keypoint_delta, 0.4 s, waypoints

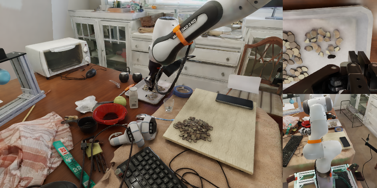R 50 409 753, -14 97 17, -60 6 -80, 8. Camera 501, 0 51 86, 100 0 0

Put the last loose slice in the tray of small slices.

R470537537484499497494497508
